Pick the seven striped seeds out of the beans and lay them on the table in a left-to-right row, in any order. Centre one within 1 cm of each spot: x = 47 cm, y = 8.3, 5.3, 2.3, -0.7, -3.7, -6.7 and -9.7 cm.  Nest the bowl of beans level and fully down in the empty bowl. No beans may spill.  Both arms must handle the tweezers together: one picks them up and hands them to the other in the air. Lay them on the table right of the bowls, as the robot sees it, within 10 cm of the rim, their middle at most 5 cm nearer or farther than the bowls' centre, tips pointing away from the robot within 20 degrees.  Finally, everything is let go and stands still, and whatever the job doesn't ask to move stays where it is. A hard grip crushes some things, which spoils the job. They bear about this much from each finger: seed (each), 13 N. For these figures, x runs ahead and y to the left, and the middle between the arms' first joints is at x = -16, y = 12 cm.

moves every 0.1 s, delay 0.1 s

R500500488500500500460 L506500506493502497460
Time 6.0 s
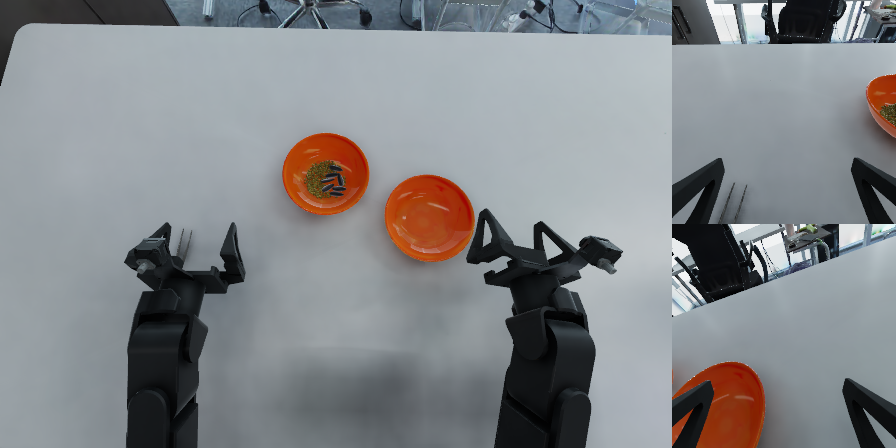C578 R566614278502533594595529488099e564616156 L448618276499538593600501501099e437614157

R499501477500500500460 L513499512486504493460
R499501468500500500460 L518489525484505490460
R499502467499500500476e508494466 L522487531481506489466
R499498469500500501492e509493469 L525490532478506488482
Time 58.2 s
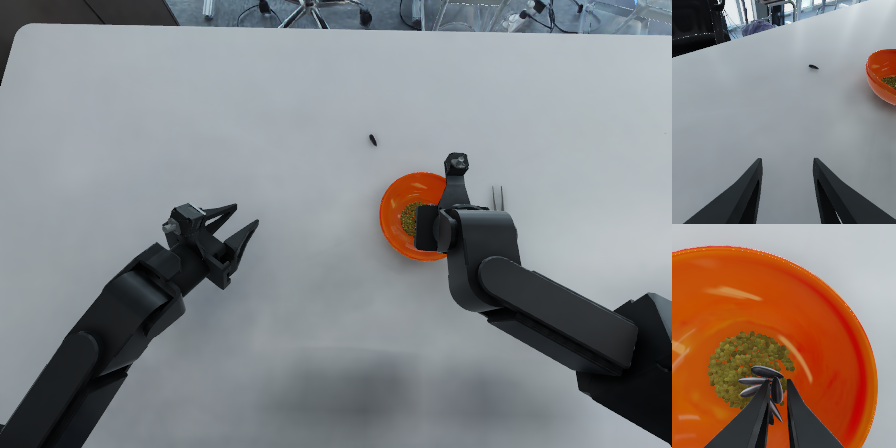C578 R543633280502596528600499497012e600574226 L467614279552547572581500442039e395590183

R496503498
R496501499
R495501499
R497501499
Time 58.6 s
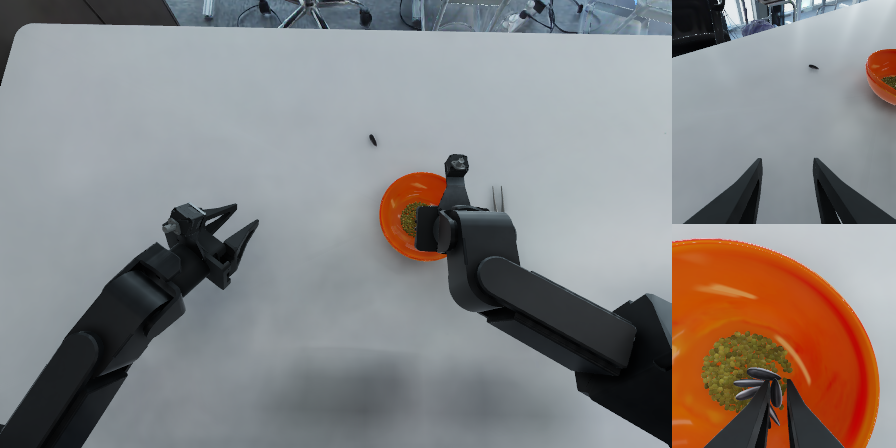C578 R543634279502596528600499496012e600574226 L467614279552547572581500442039e395590183

R497501499
R497500500
R497500500
R497500500
R498500500
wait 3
R499500500500500500495
R499500500500500500495
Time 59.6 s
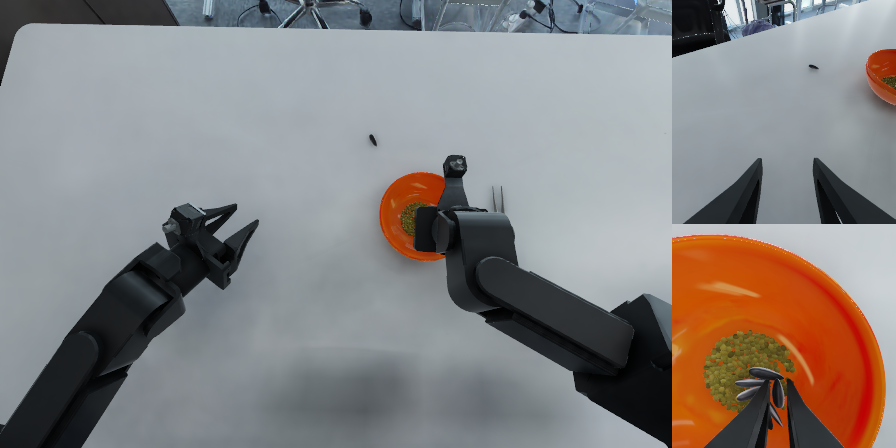C578 R543634279502596528600499497009e600575226 L467614279552547572581500442039e395590183

hold
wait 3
R501496501
R501493502
R501487501
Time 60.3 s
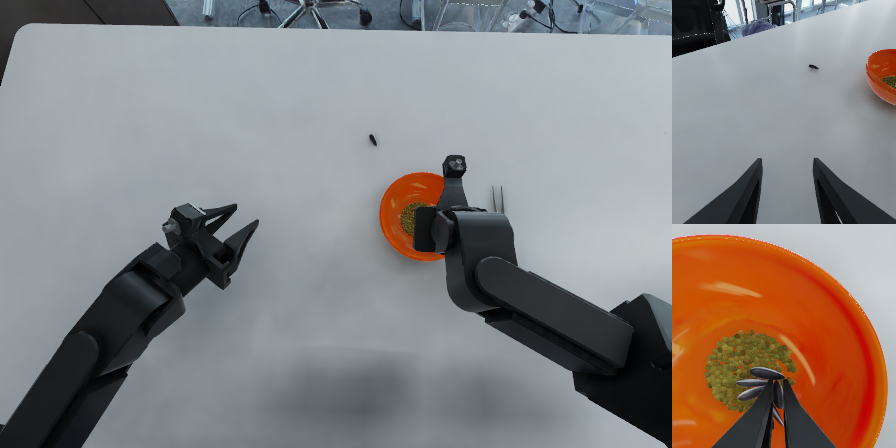C578 R542634279502596527600499497007e600574226 L467614279552547572581500442039e395590183

R500483498
R500472496
R500463494
R503472498503498499500
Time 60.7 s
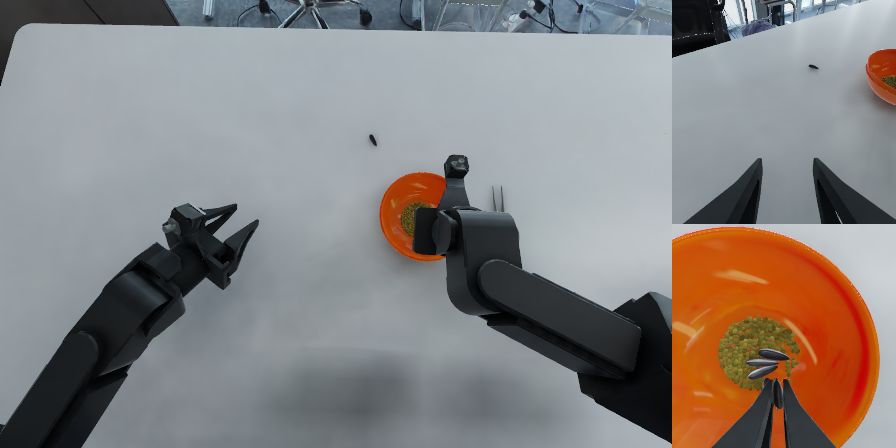C578 R541627276501597524600500495007e600572228 L467614279552547572581500442039e395590183

R504486501503498499500
R505496500
R506497500
R506496501
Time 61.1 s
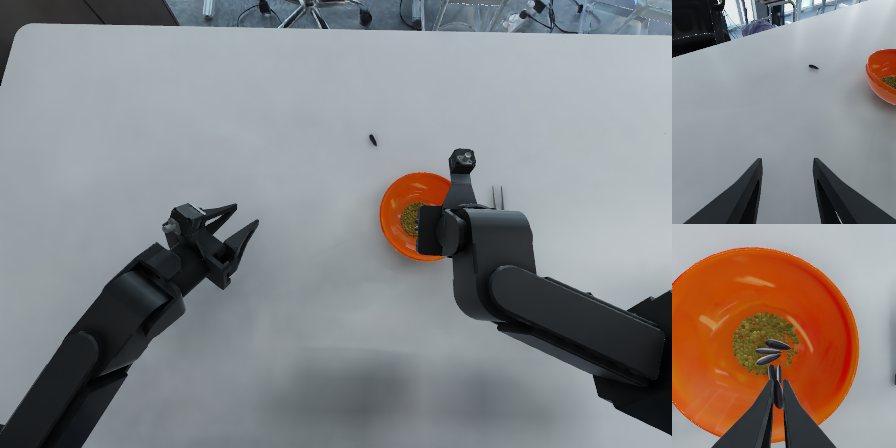C578 R541624277501597526600500496007e601569229 L467614279552547572581500442039e395590183

R506496500
R504498500
R502498501
R501498501
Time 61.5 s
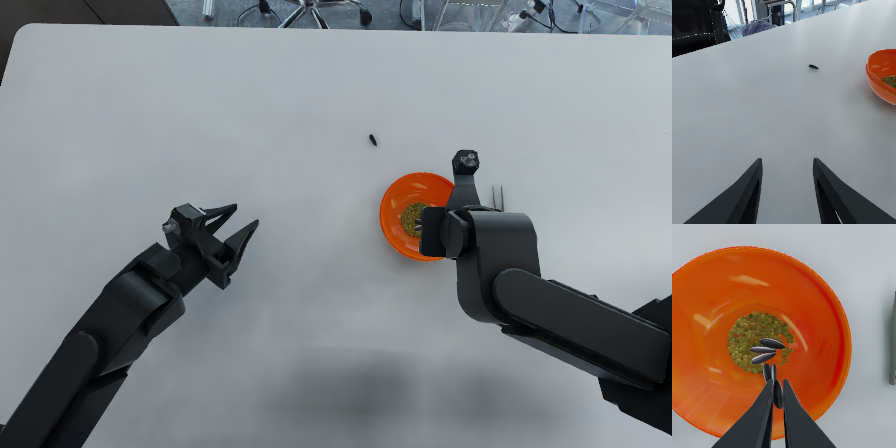C578 R542624276501596526600500496007e602569228 L467614279552547572581500442039e395590183

R501498501
R500499501
R500499501
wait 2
R496488512500495500500
R491476523500490500500
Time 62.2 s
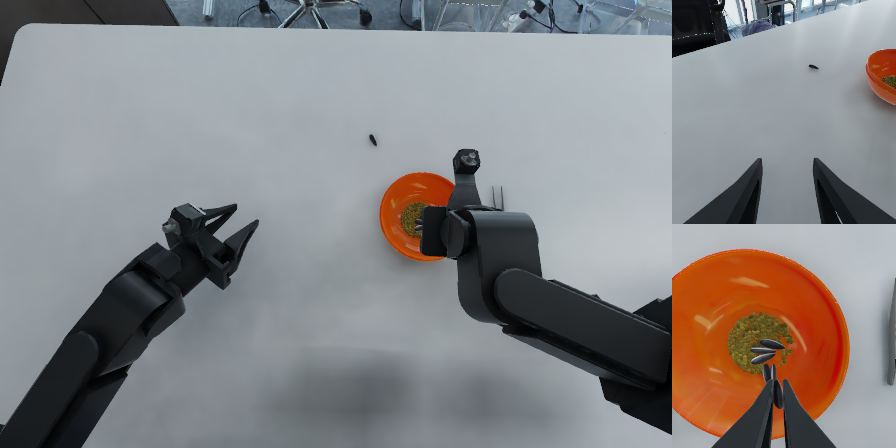C578 R541623277500596526600499501007e601567230 L467614279552547572581500442039e395590183

R486479547501490500500
R481494560500491500500
R477506564498493500500
R477505564498493501500
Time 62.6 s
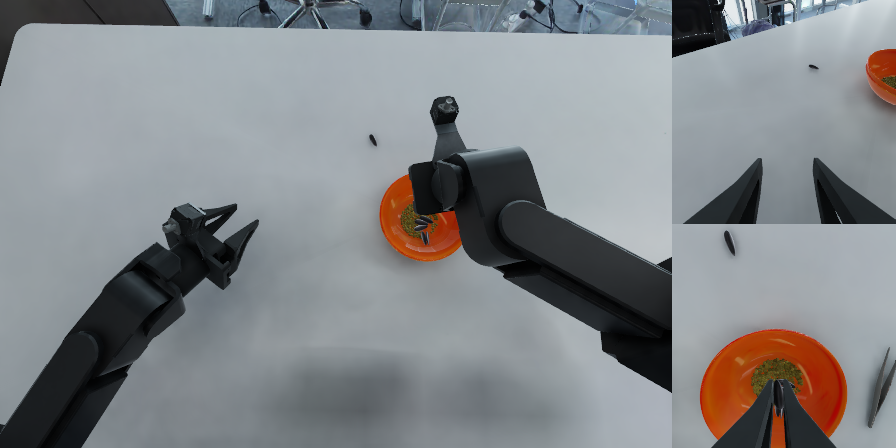C578 R533618296496596527598499521007e594560238 L467614279552547572581500442039e395590183

R481502566499494500500
R484503565499494500500
R489520545498495500500
R497535527497497499500
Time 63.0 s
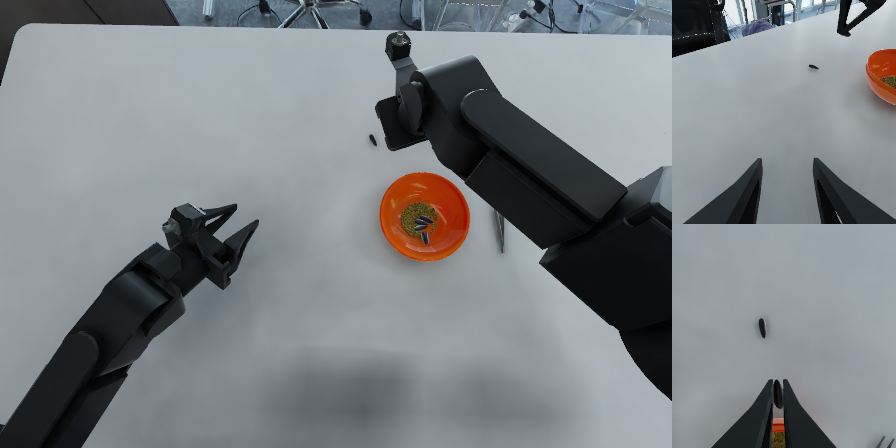C578 R524617320491595528593498536007e577555246 L467614279552547572581500442039e395590183

R504545510496499499500
R505550499496499499500
R502540493496499500500
R501529492496501499500
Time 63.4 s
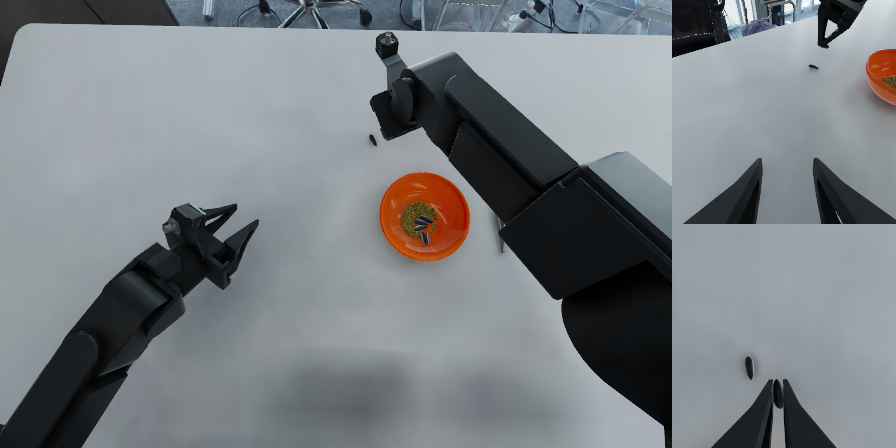C578 R526631324490596526591499540007e567555249 L467614279552547572581500442039e395590183

R498517496
R494514496
R494510496
R494508495
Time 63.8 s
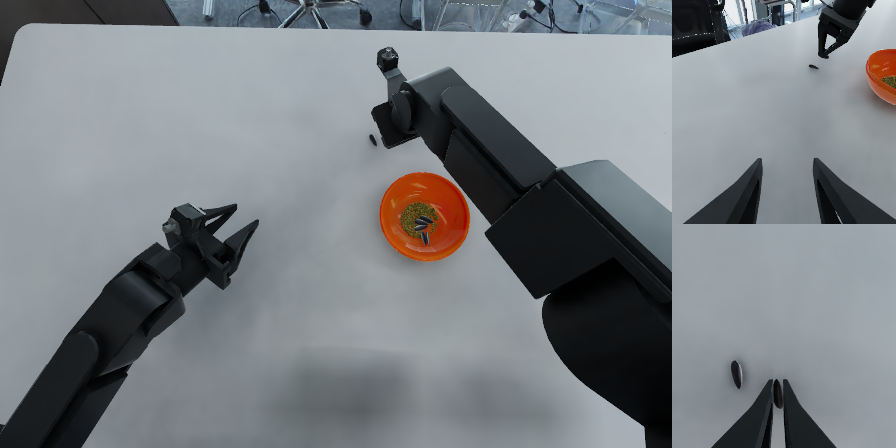C578 R526634324491596526592498540007e565557248 L467614279552547572581500442039e395590183

R494507495
R494507495
R494507495
R494507495
R495506495
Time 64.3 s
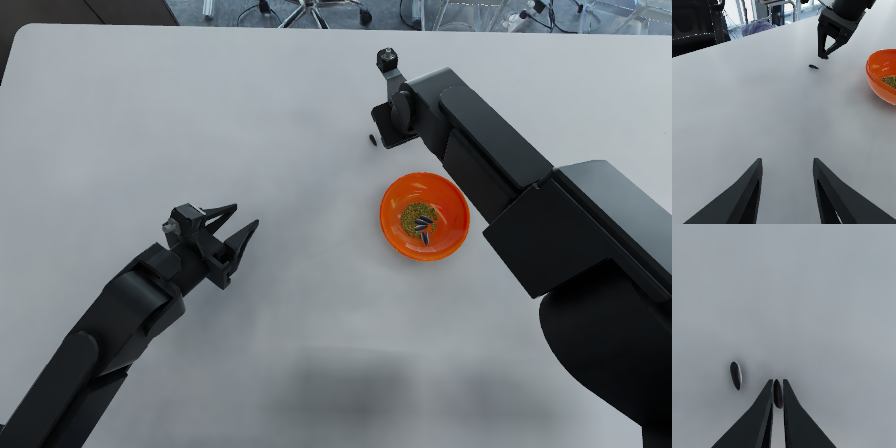C578 R526634324491596525592499540007e564557248 L467614279552547572581500442039e395590183

R497505496
R499502498
hold
hold
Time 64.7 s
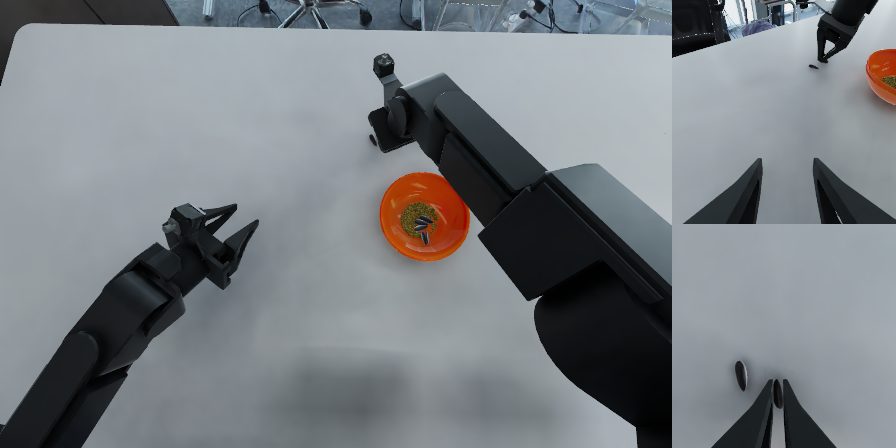C578 R525636323490597524592499540007e563557248 L467614279552547572581500442039e395590183

hold
R499499500500500501509
R499500500500499501509
R500500500500500500506
hold
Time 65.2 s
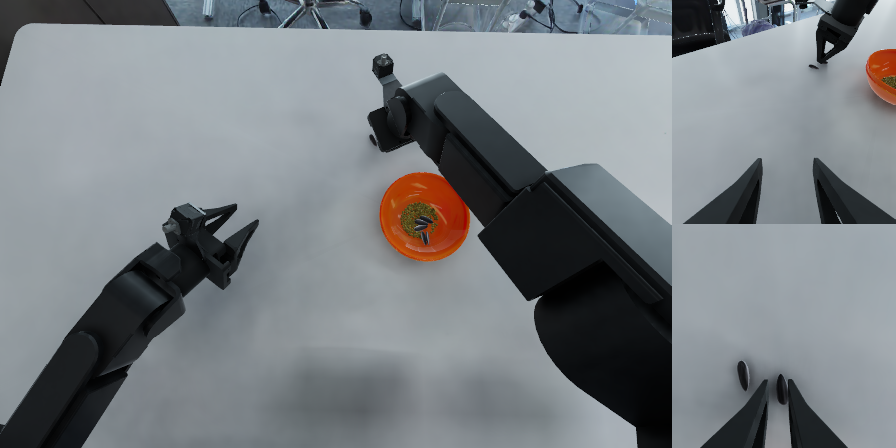C578 R525636323490597524592499540015e563557248 L467614279552547572581500442039e395590183

hold
hold
R499489500
R500478500
R498458501501503500500
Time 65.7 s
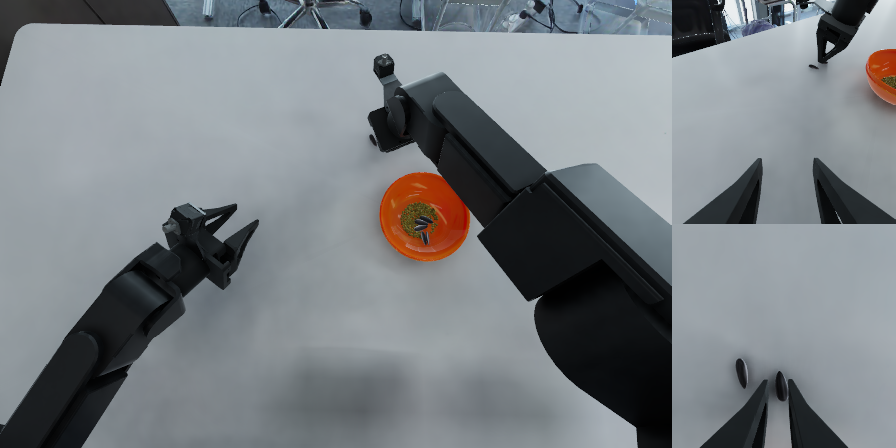C578 R524634322491597522592499540015e566557248 L467614279552547572581500442039e395590183

R505446501501507499500
R508448483503507498510
R509460462503509498510
R510482443502506498505
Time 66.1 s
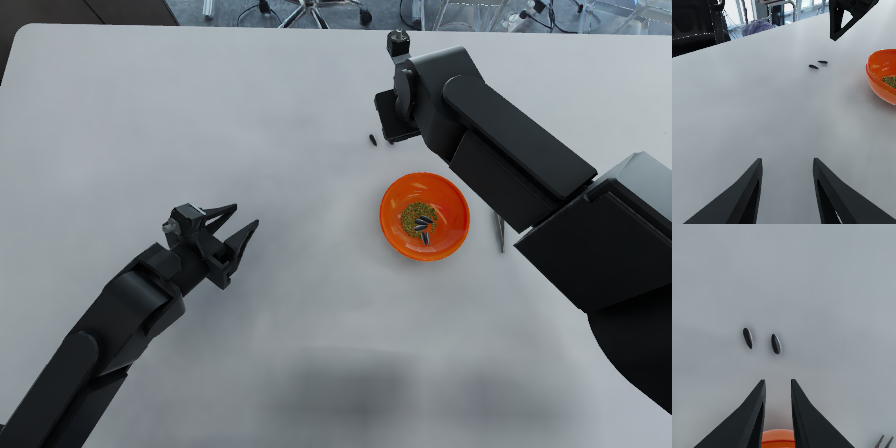C578 R529616315501597523597494522024e577555246 L467614279552547572581500442039e395590183

R510499433500506498500
R511504430498506498500
R512500433499506498500
R514499441500506497500
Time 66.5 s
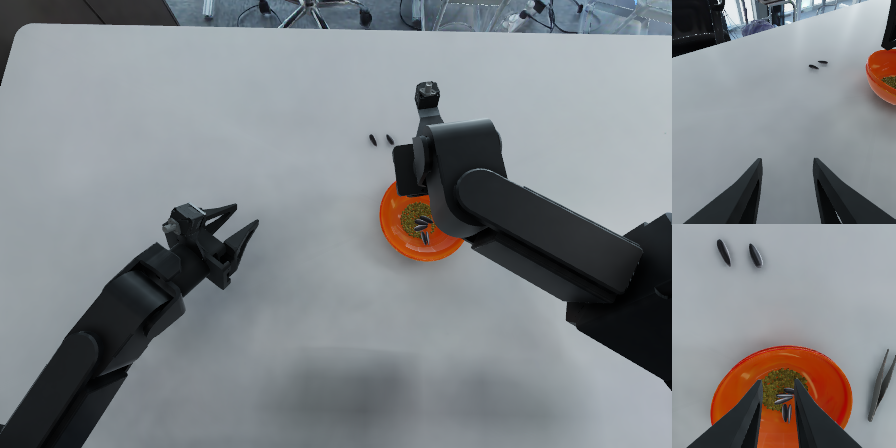C578 R535617289508597521599491506024e591559240 L467614279552547572581500442039e395590183

R513503445500505497500
R510514466500502498500e510498496
R508523483e506502496
R510522499
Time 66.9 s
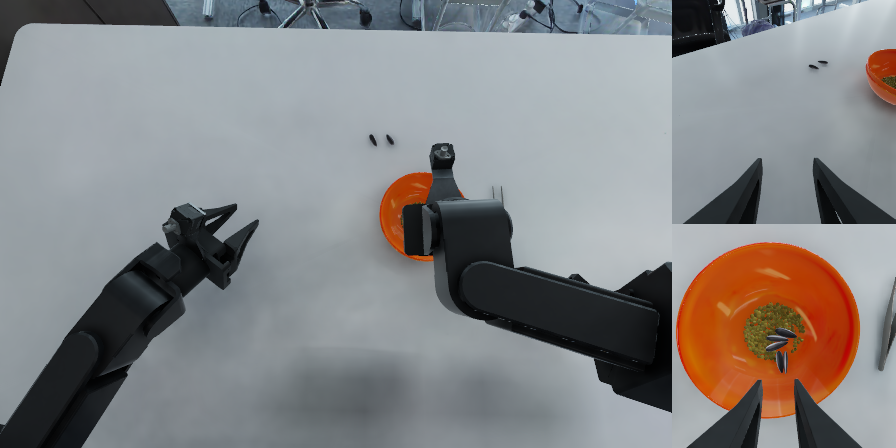C578 R537623274511597520599488504024e595561237 L467614279552547572581500442039e395590183

R512522505
R512519505499504499500
R509512504499504499500
R505504505
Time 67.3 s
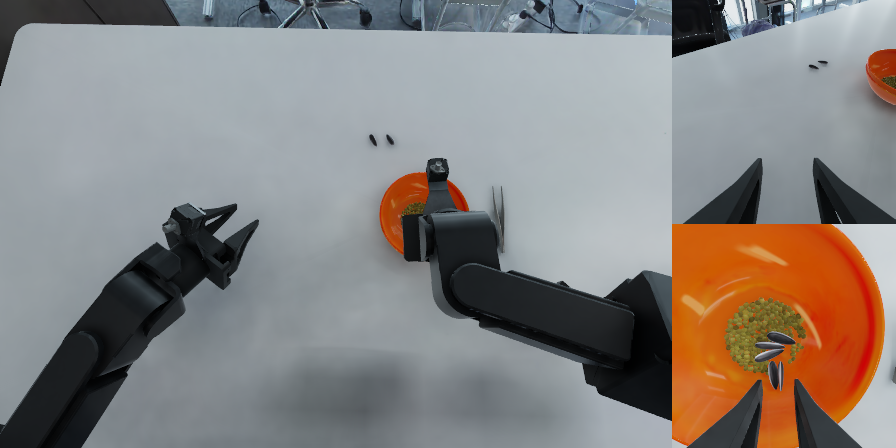C578 R540630275512597520599487503024e595564235 L467614279552547572581500442039e395590183

R504501503
R503500502
R503500502
R503500502
R503500502
R503501501
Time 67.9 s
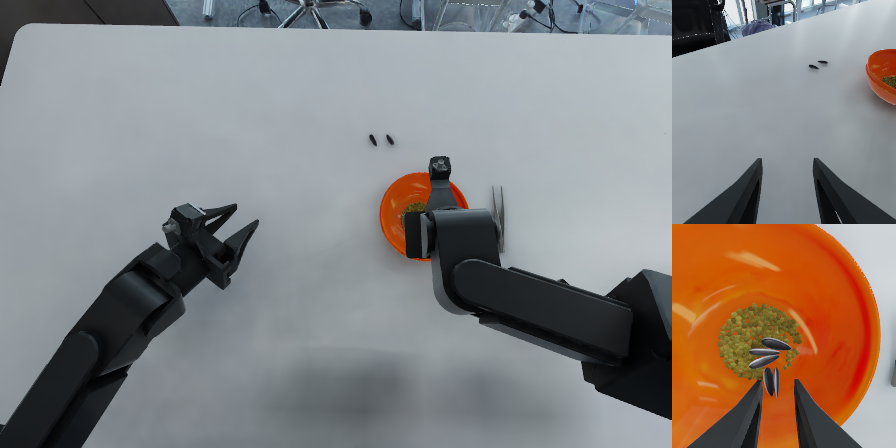C578 R541630275512597520599487502024e596564235 L467614279552547572581500442039e395590183

R502501500
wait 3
R501502501500500499489
R502504501500500498489
R502506501500500498494
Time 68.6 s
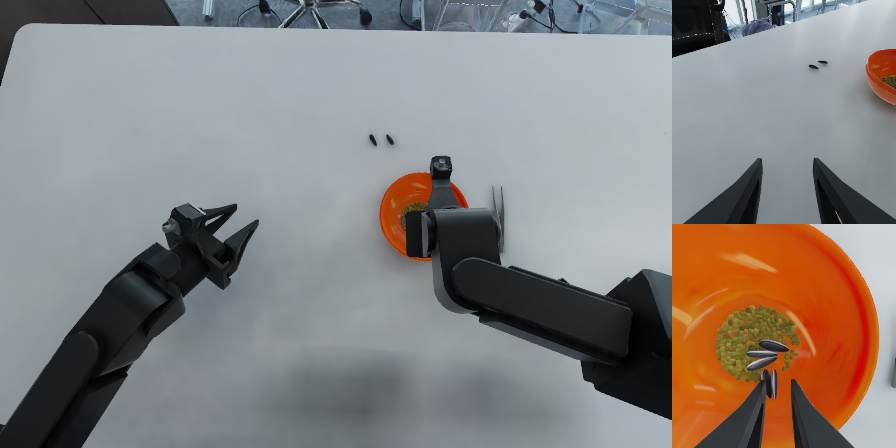C578 R541630276513597519599486501012e596565235 L467614279552547572581500442039e395590183

R500506501
R499505500
R497502499
R497500500
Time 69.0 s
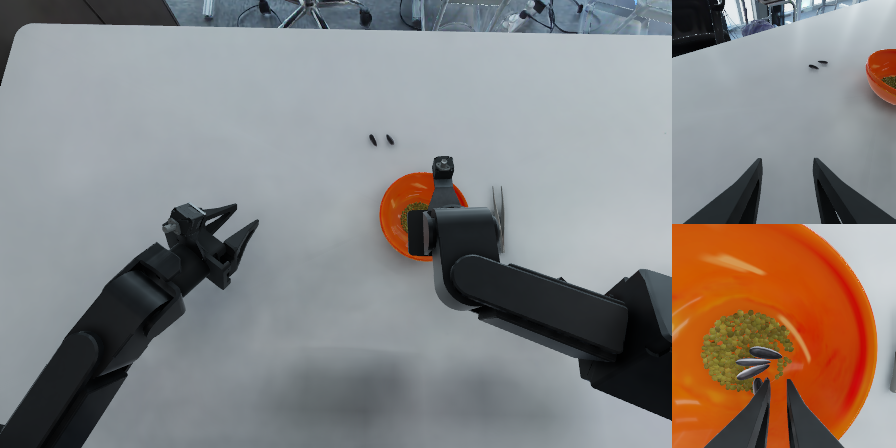C578 R543632276514597519599485500012e595565235 L467614279552547572581500442039e395590183

R496499500
R496500500
R496500500
R497499500
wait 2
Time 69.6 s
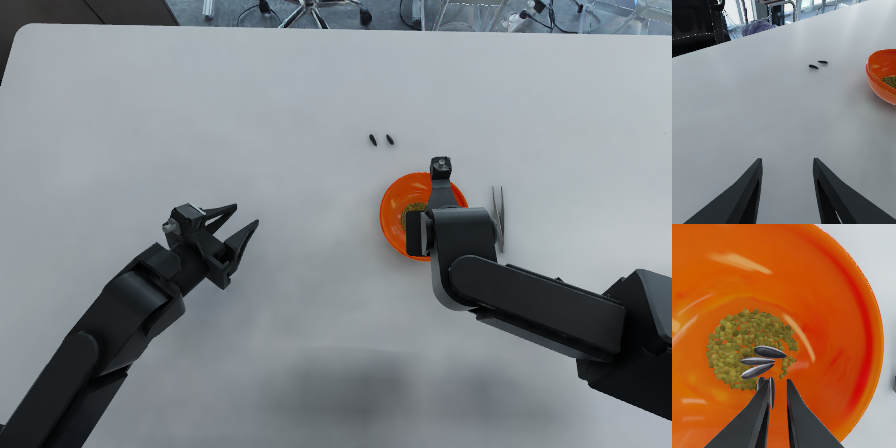C578 R541632276514597519599486501012e595565235 L467614279552547572581500442039e395590183

hold
R498500500
R498502500
R498502500
R501503500
R503504500
R504504499
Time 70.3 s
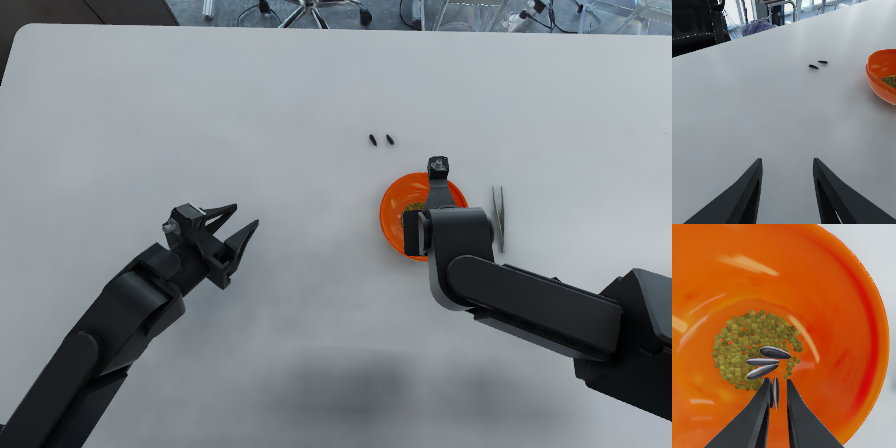C578 R541632276513597520599486501012e595566235 L467614279552547572581500442039e395590183

R504505498
R504506498
R504505499e502498500
R504504499e502497501
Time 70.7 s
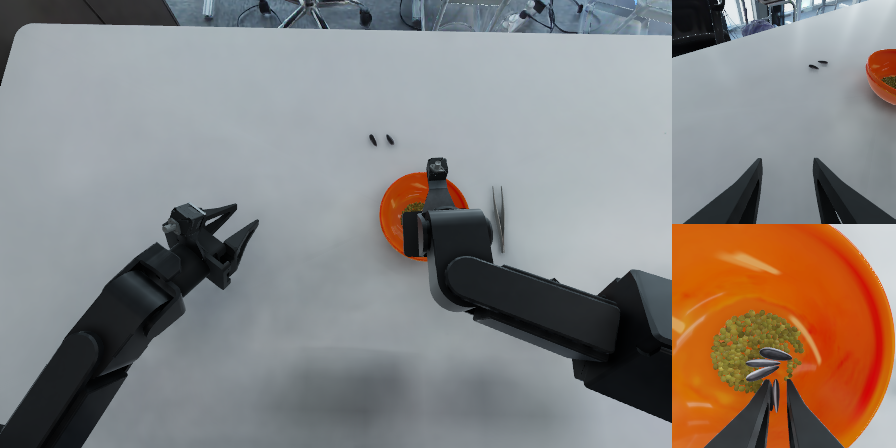C578 R541633276513597521599487501012e594566235 L467614279552547572581500442039e395590183

R505503499
R505502499
R505502499
R505502499
R504502499
R503502499
R502502499
R502502499
R502502499
R502502499
R502501500
R502500500
R502500500500500500495
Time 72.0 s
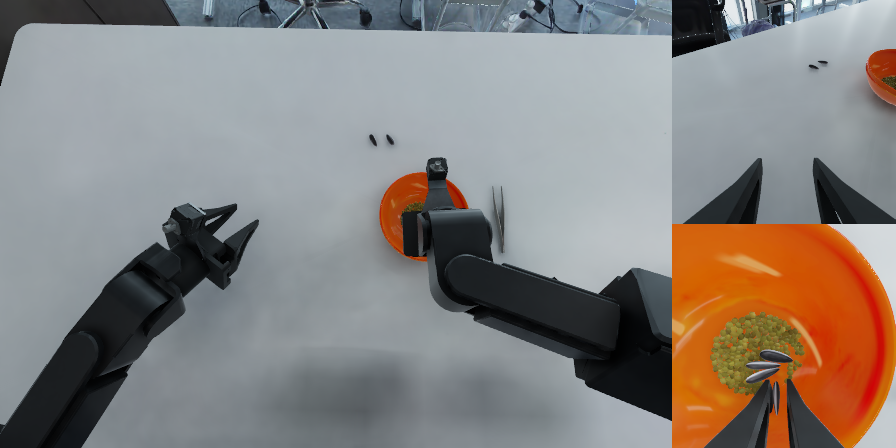C578 R541633276513597521599486502012e594565235 L467614279552547572581500442039e395590183

R502500500500500500495
hold
hold
hold
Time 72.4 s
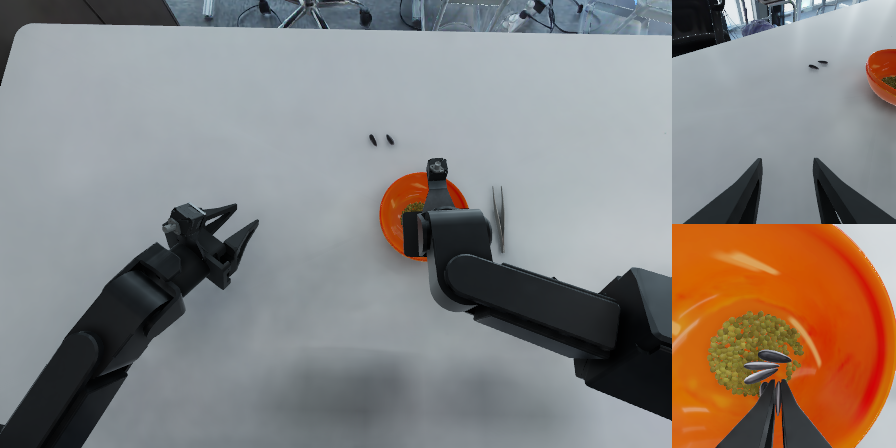C578 R541633276514597520599486502005e594565235 L467614279552547572581500442039e395590183

hold
hold
hold
hold
